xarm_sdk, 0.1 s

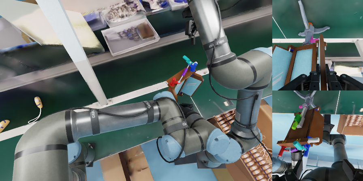R 421 -254 493, -74 -11 -66, 26 -95 -14, 88. L 200 -130 306, 67 25 -70, -34 94 1, 15. Camera -80 39 1008, 46 1 -89, -1 -100 -2
right.set_servo_cartesian([421.0, -253.9, 493.5, -167.9, 47.4, 24.3])
right.set_gripper_position(850)
left.set_servo_cartesian([199.7, -129.8, 305.7, 179.4, 45.7, -160.7])
left.set_gripper_position(142)

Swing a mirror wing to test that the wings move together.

right.set_servo_cartesian([421.0, -253.9, 493.5, -168.0, 47.3, 24.3])
left.set_servo_cartesian([200.7, -133.8, 303.6, 179.5, 45.7, -157.1])
left.set_gripper_position(140)
